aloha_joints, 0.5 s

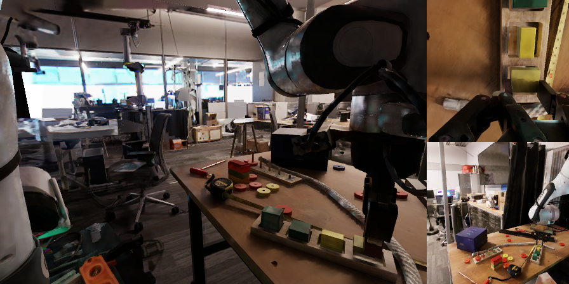R joints 13 12 -41 -137 14 147 35, 437 -243 38, 0 1 -100, 96 27 1, 31. Camera 78 -308 255, 63 75 -20, 77 -64 -3
[0.219, 0.212, -0.708, -2.399, 0.247, 2.566, 0.603, 0.38]

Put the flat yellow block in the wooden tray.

[0.218, 0.219, -0.707, -2.386, 0.249, 2.556, 0.601, 0.00]
